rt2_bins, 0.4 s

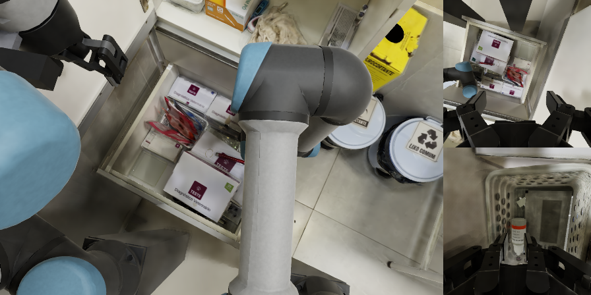R 474 -121 -362, -8 -32 -95, 31 90 -32, 24. L 327 229 341, 0 0 -100, 2 100 0, 79. Camera 151 2 758, 23 4 -97, 17 -99 0

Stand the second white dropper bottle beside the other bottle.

0 129 126 121 127 128 128 185 128 128 128 128 128 128 16
